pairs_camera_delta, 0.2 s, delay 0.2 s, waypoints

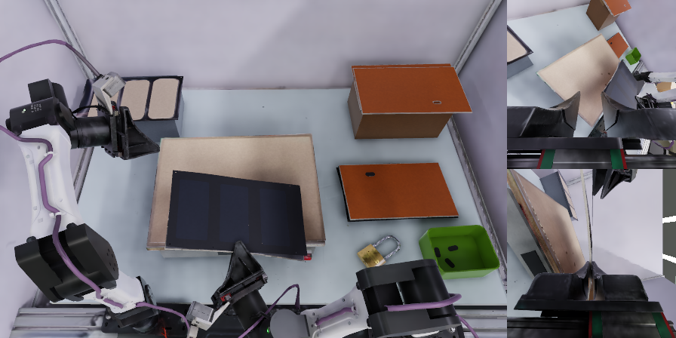R -34 160 755, -52 -79 34, 27 -53 -81, 5. L -221 -55 797, 78 -16 61, 63 28 -73, 43. Camera 937, -2 -54 -84

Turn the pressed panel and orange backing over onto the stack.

R: position x=+21 y=-20 z=-16 rotation rx=-2.8 ry=-4.9 rz=+5.4 grip=-5 | L: position x=+0 y=+0 z=+0 rotation rx=+0.2 ry=-0.2 rz=+0.1 grip=-1
